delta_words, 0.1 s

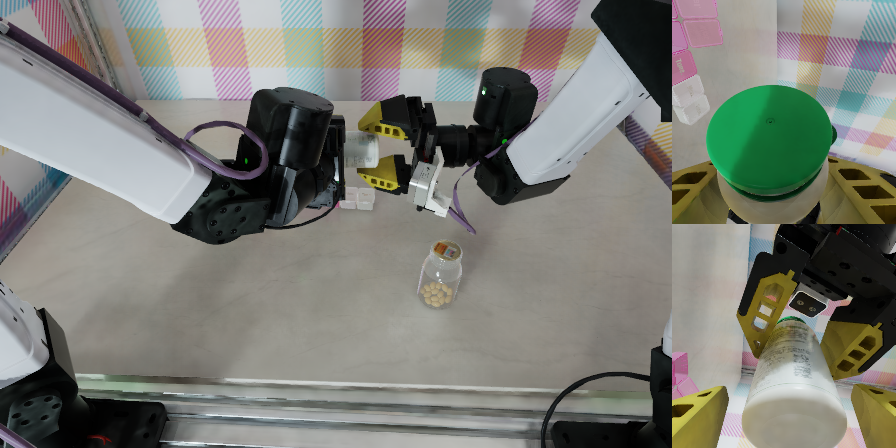R 36 321 486, -100 1 -2, -1 -98 -18, 76. L -7 319 479, 31 31 90, 0 -95 32, 49. Camera 479, -1 69 72, 100 1 0

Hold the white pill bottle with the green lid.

R tipaway 0 close 35 L right 0 close 6
